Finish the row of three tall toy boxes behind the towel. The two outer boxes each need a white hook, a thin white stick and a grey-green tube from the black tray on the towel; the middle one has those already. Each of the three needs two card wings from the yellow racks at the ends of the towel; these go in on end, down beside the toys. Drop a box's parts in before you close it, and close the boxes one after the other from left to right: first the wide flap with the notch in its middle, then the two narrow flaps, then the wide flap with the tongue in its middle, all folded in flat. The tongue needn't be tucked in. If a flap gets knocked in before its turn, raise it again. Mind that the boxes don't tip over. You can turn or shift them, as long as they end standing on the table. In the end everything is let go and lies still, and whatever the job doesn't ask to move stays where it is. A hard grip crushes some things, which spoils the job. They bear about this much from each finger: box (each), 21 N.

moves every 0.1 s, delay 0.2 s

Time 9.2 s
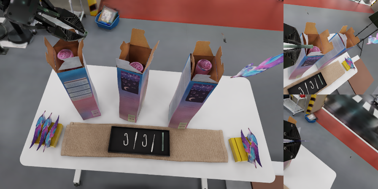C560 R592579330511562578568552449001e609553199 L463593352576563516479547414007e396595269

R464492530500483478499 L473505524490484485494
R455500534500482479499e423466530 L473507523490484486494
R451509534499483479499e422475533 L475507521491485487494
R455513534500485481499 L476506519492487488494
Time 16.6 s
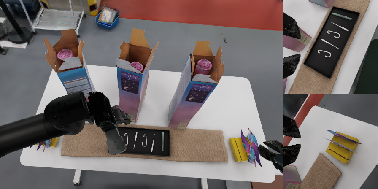C560 R628684300501580560410527467015e622567204 L489693320514597521405519475036e402625270

R520536483497516515500 L505541488505511512500e519519504
R516528486498513512500 L505535490504509510500
R514523489498510510500e507519498 L504530491504508509500
R509513494499505505500e504512497 L502517494502504505500
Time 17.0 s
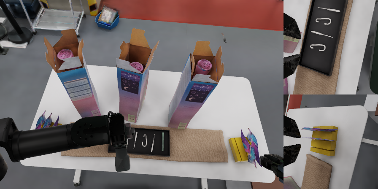C560 R635699293496582558401504488015e626576204 L491708318502596530400504491036e408630272

R504504499 L501507495
hold
hold
hold
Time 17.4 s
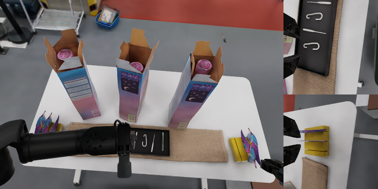C560 R637702291495582557400500492015e627580204 L491713316498595531400500495036e412632273

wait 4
R499506505 L500511500
R498513510 L500521501
R497524515 L500533499499501500500
R498531517500501500500 L500539499
R498534510 L499534497
